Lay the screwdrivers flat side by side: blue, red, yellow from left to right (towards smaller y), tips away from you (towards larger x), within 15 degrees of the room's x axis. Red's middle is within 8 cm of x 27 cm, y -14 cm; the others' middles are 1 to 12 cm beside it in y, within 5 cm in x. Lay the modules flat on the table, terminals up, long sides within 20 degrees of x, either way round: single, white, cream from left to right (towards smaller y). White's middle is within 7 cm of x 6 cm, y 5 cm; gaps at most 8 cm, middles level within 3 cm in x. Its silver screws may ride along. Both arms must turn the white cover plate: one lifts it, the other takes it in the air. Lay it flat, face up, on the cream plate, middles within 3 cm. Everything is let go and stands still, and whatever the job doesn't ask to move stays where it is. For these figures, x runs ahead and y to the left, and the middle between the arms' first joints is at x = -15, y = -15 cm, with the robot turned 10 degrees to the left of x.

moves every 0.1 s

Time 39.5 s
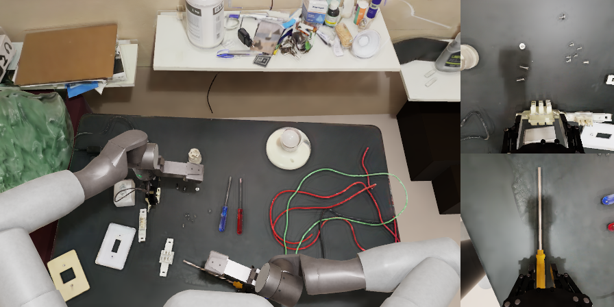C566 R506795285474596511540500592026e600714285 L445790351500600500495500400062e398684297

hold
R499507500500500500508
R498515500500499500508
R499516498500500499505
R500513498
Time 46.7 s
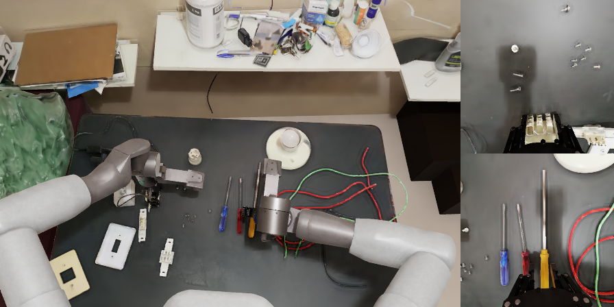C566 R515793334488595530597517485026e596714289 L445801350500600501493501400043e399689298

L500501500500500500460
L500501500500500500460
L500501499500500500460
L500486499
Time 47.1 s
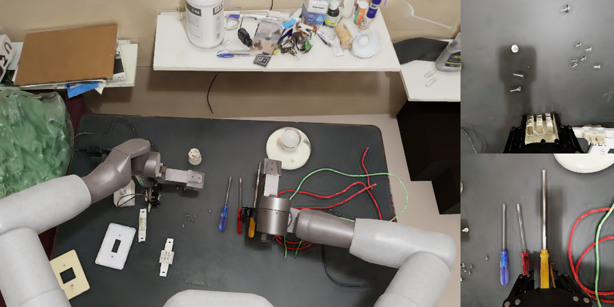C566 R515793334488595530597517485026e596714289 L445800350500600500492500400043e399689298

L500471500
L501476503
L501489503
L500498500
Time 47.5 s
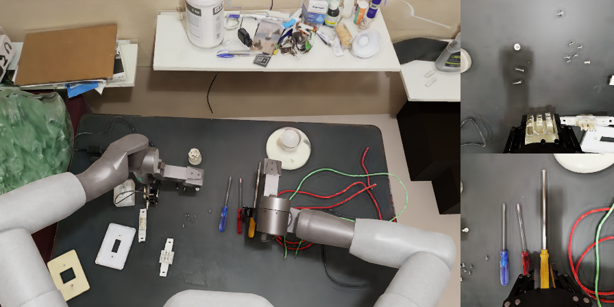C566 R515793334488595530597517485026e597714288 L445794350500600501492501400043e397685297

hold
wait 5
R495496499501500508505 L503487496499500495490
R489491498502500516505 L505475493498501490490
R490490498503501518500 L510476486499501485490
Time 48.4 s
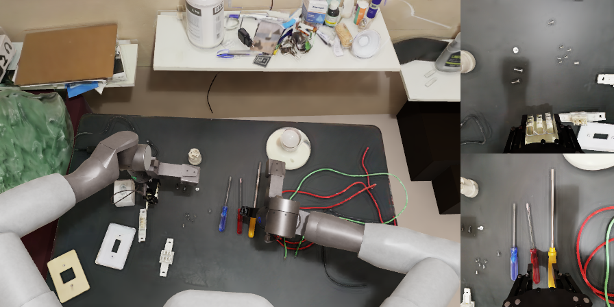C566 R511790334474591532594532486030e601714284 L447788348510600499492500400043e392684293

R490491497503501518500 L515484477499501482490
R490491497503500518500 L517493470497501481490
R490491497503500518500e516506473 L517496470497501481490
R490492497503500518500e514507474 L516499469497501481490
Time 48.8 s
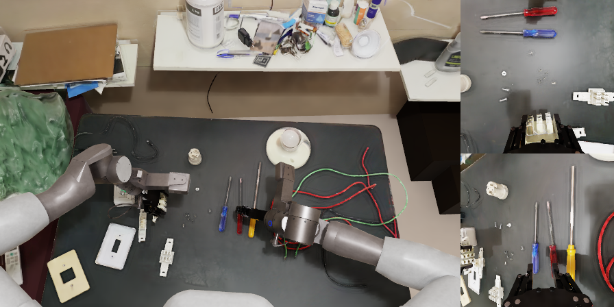C566 R506785333450579536582557488031e608714275 L454784337536593496490500400043e381686283

R490493496502501519500 L516500469497501481490
R490493496502501518500 L516501469497501481490
R490492497502500518500 L516501468497501481490
R490492497503500518500 L516501468497501482490
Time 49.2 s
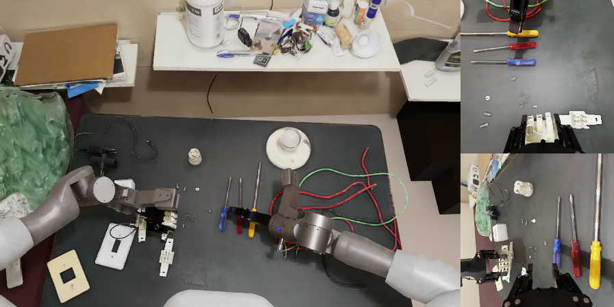C566 R500780331430560537562578491031e612715267 L461784325560579492488500401043e374692274

R492493498503501517500 L516501468497501482490
R491494497502501517500 L517501469497501481490
R490493498502500518500 L516502468496501481490
R490494498503500518500 L515506468496501482490
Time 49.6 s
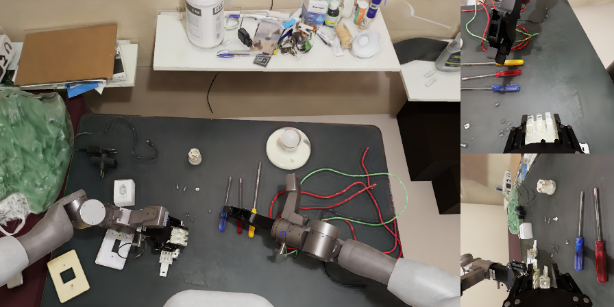C566 R496776331418541539542591494031e613717264 L468782314578562489486500401043e371696269

R490494497503500518500e495517493 L514509469496500482490
R489494496502500518500e493519494 L512516472496500482490
R488494496502500518500 L510523475496501483490
R488493496502500518500 L505525485497501489490
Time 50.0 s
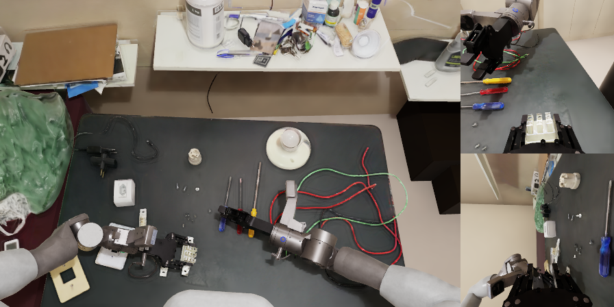C566 R491772329410515540516599498031e610724262 L474787304591538487485501401043e372705269

R488493497502500518500 L501525493498500495490
R493498498501500510500 L501517498
R497502499 L501512498
L501506499
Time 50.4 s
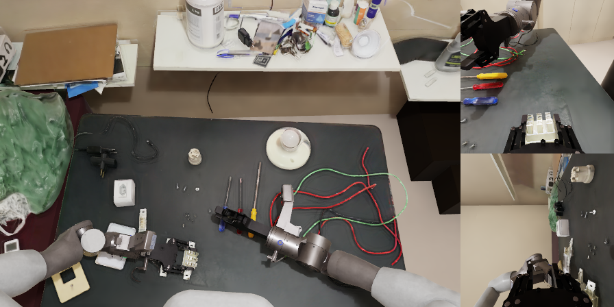C566 R488770329409501540501600499031e607728263 L474794302593534486485500401043e375711272

L500503499
L501501499500500500515
L501500500500500500515
L501500499500501500512
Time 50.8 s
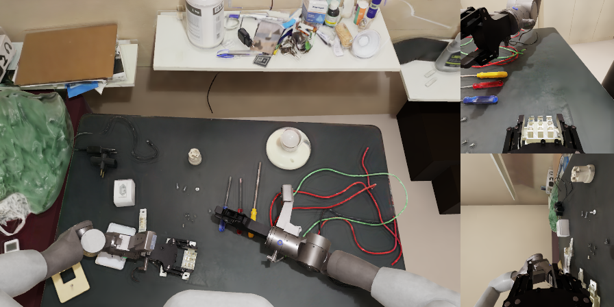C566 R488770329408501540500600499031e607729263 L474795302593534486485500401055e376711272

hold
hold
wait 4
L500491500
L500485500
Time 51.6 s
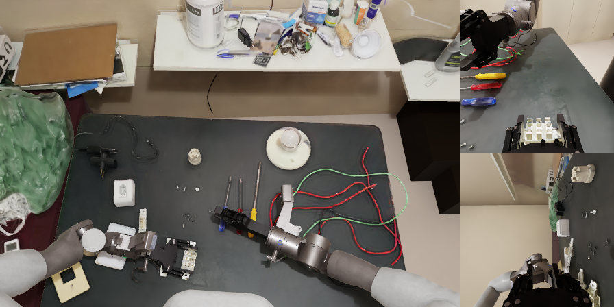C566 R488770329408500540500600500031e607729263 L474793302593534485484500401056e375710272

Re499504495 L500483501
Re499505494 L500485501
L500488501
L500490501
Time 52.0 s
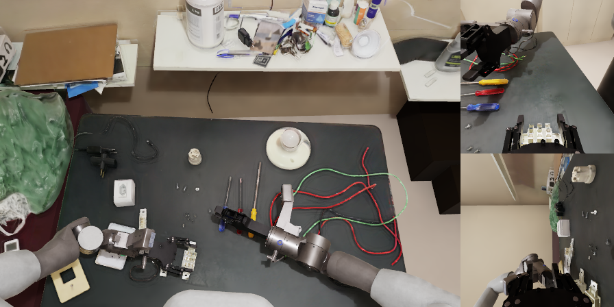C566 R488769329409500540500600500031e607730262 L474788302593534485484500401056e373707270

L500491501
L500492501
L500492501
L500492500
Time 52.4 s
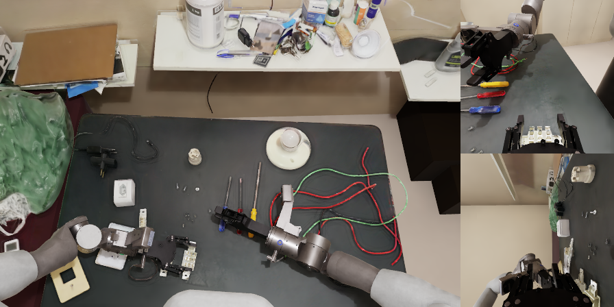C566 R488770329409500540500600500031e607730261 L474785302593534485484500401056e372706269

L500495500
L500498500
hold
hold
L488500509500497504493
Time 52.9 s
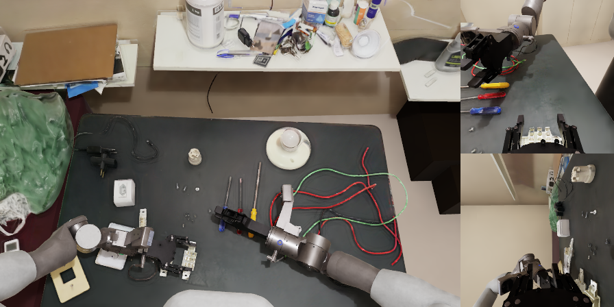C566 R488770329408500540500600500031e607730261 L473784302593535486485500401055e372705268

L476501517500496507493
L471501521501495508495
L471502522501495509500
L470502521501495509500
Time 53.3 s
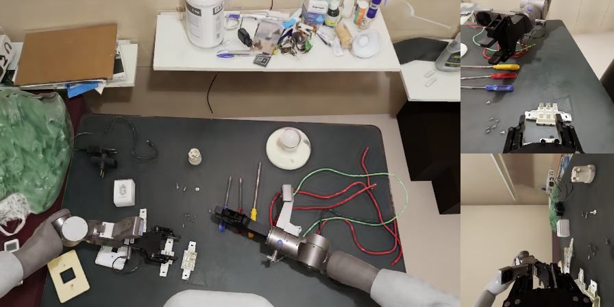C566 R488770329408500540500600500031e607730261 L462785309588546492491498400049e369701264

L470502522501495509500
L470502522501495509500
L470501522502495509500
L470501521502496509500
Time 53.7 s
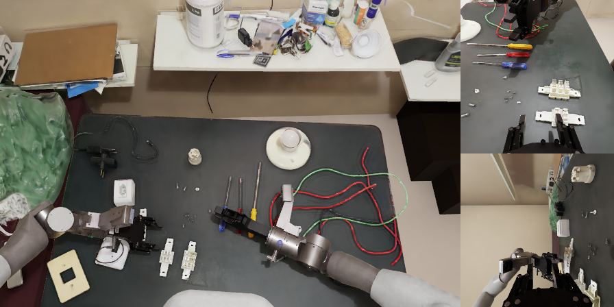C566 R488770329408500540500600500031e607730261 L450786317582557498498499400049e367698260

L470502521501496509500
L482501514501497505500
L484500512501497505500
L482502512500497506500
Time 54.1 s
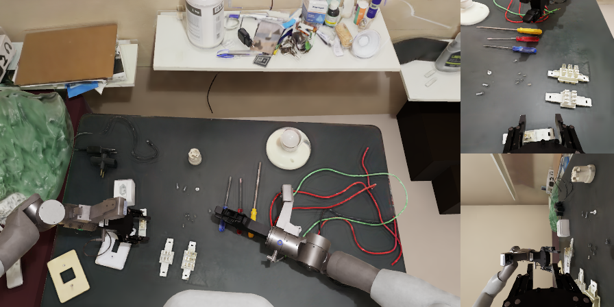C566 R488770329408500540500600500031e607730261 L441787323576564501503499400049e367696259

L481500514501497505500
L489500508501498503500
L491501506500499503500
L490501507500499503500
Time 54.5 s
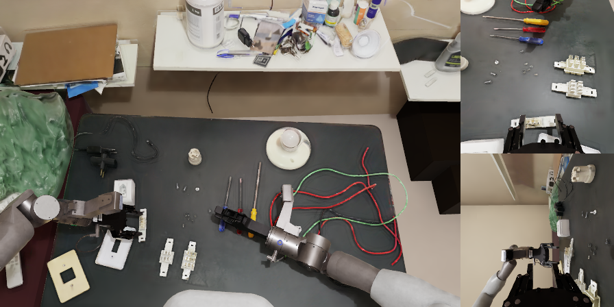C566 R488770329408500540500600500031e607730261 L436787326573568503505499400049e366695259

L490501508501498503500
L492501506
L493500505500499502500
L493500505
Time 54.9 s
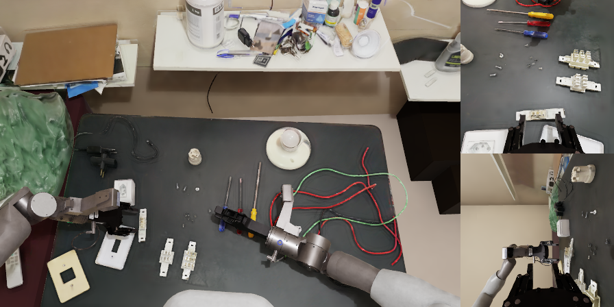C566 R488770329408500540500600500031e607730261 L433788328571570505507500400049e366695259

L494500505501499502500
L494501505
L496500503
L498500501
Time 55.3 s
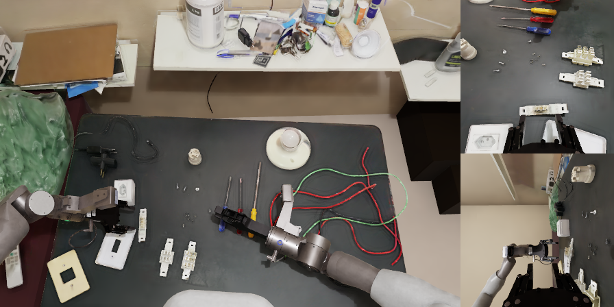C566 R488770329408500540500600500031e607730261 L431788329570571506508500400049e366695259

hold
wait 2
L507508500
L515516500
L515518497
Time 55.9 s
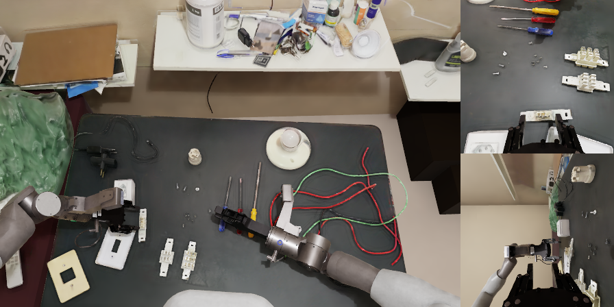C566 R488770329408500540500600500031e607730261 L435791330570571507508501400049e367696261

L511515497499500501500
L507511498
L505509498
L503506497
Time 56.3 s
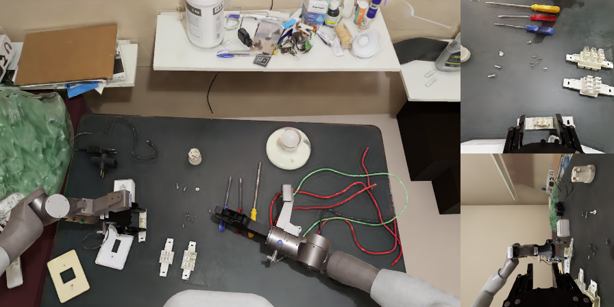C566 R488770329408500540500600500031e607730261 L438794330569572507508501400049e368697264

L501503498
L500502499499500500460
L499502499499500500460
L499502499500500500465
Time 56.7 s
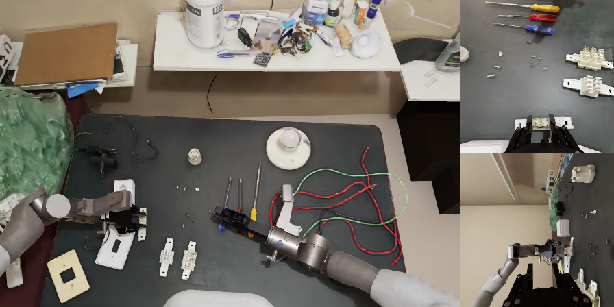C566 R488770329408500540500600500031e607730261 L438795330570572506508501400026e369697264

L500501499500500500475
L500501498499500500475
L499501499499500500475
L499486499
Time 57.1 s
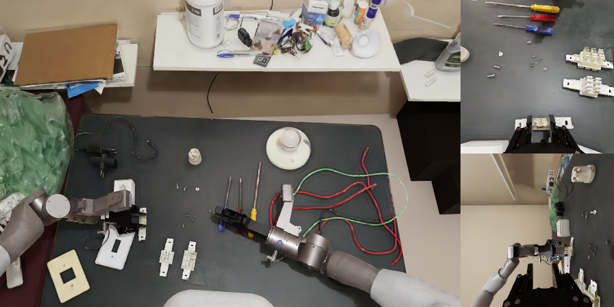C566 R488770329408500540500600500031e607730261 L437794329569572506508500400026e368697264

L500471499
L501475503
L502488505
L501497502
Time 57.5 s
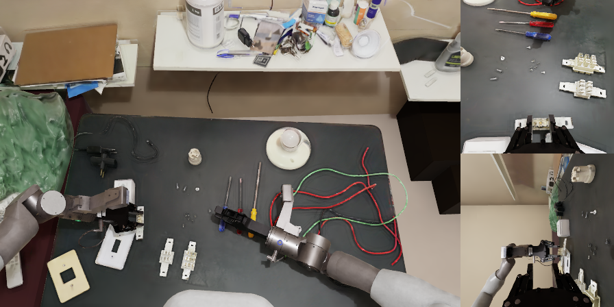C566 R488770329408500540500600500031e607730261 L437788329569572506508500400026e367695261

L501497502
L501497502
L501497502
L501498501
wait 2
L503499487501504500490
L506499473500509500490
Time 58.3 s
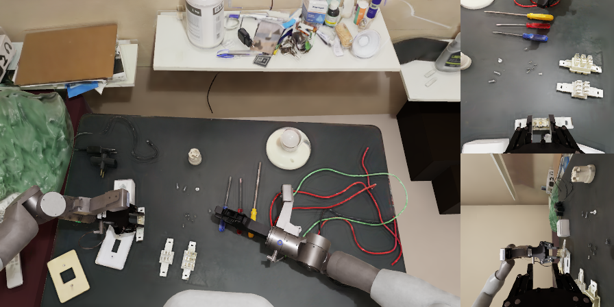C566 R488770329408500540500600500031e607730261 L438788326570572503504501400026e367695259

L508501465499510500490
L507502466500510500490
L507506467500510500490
L507509469500510500490
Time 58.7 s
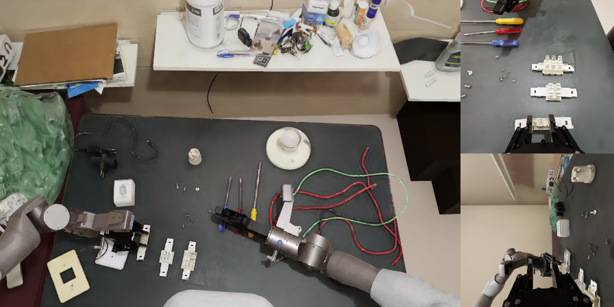C566 R488770329408500540500600500031e607730261 L441789313569572493489501401026e366695256

L504507480499506500490
L502509489
L501514492500501500490
L500515493
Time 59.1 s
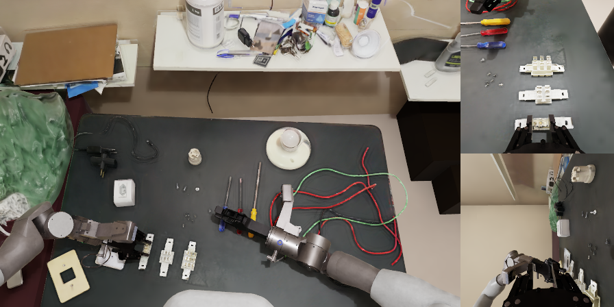C566 R488770329408500540500600500031e607730261 L443792309569572491485501401026e366695256

L499513496
L499508498
L500504498
L500502499500501500517
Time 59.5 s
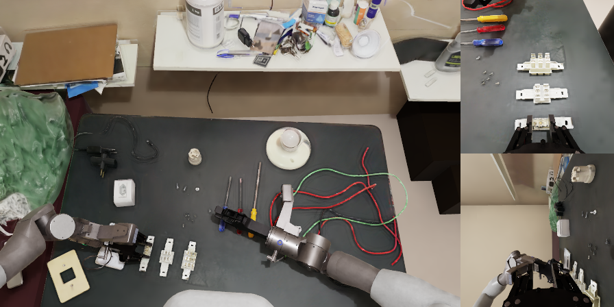C566 R488770329408500540500600500031e607730261 L443795308569572490485501401026e366696258

L499502499500500500517
L499502499499500501514
L499502498
hold
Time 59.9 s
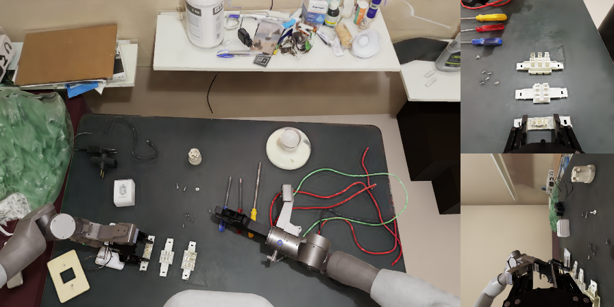C566 R488770329408500540500600500031e607730261 L443795308569572490485500401042e366696257

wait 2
L500485500
L500470500
L501476503
L501490504
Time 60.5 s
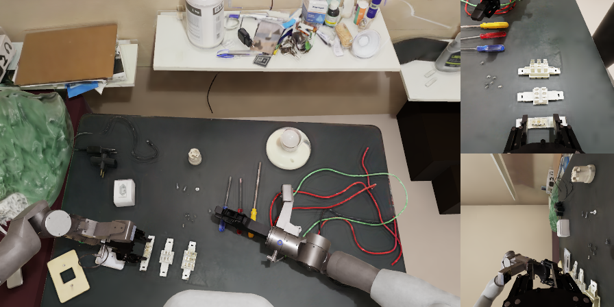C566 R488770329408500540500600500031e607730261 L442788308568572489485500401042e365694254

L501498501
hold
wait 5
L490504510501501503475
L480508520502503506475
